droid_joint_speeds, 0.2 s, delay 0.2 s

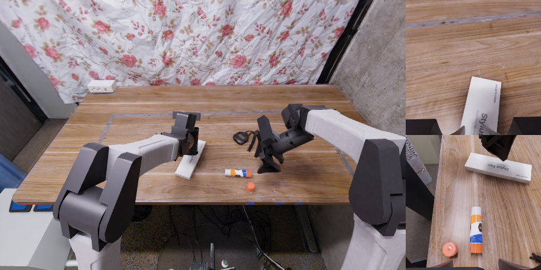R joints 2 116 92 -61 -44 -84, 398 -154 86, 5 70 -71, 100 -5 1, 65. L joints -20 117 79 -6 -9 -9, 489 95 53, 72 -9 -69, -13 -99 0, 26. Camera 14 40 643, 69 0 -73, -1 -100 -1

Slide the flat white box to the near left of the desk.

[0.17, 0.13, -0.15, 0.38, 0.03, 0.15, 0.13, 0.00, 0.09, -0.07, -0.06, 0.01, -0.03, 0.66]
